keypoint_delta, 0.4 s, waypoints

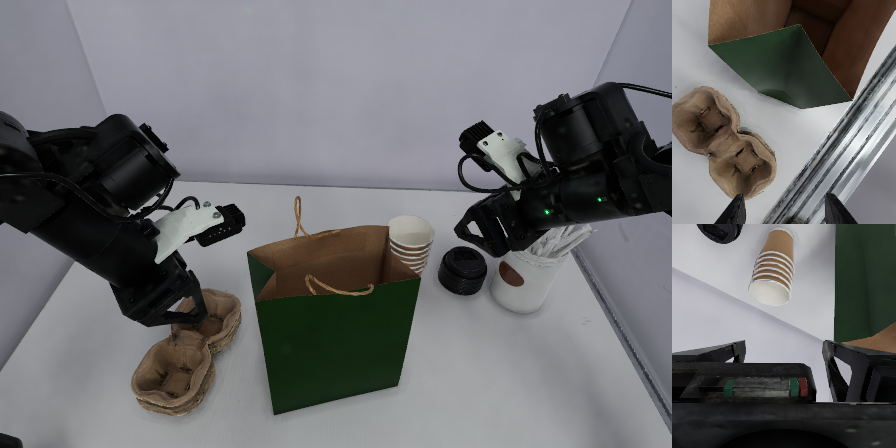R 204 356 428, -35 72 60, -78 14 -61, 71. L -160 397 314, 36 91 20, 59 -5 -81, 47. Camera 676, 2 66 75, 100 -3 0

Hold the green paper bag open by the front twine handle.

R483490436451449518513497513 L488554545490514507404514487
